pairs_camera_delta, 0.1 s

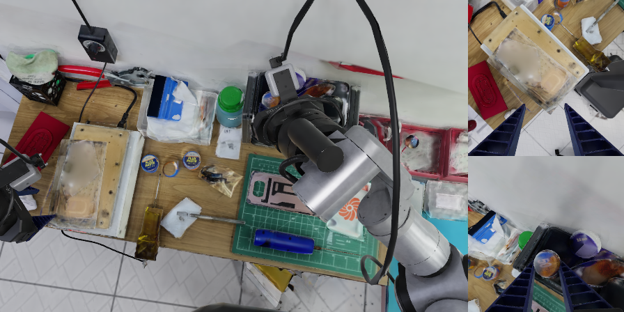R 69 -99 812, -28 -47 83, 92 -37 10, 34. L -347 87 795, 34 0 94, 61 76 -22, 57. Camera 961, 0 -27 -96

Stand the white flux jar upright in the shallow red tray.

R: position x=+0 y=-1 z=-12 rotation rx=+0.0 ry=+0.0 rz=+0.1 grip=-7 | L: position x=+0 y=+0 z=+0 rotation rx=-0.1 ry=+0.0 rz=+0.1 grip=+1
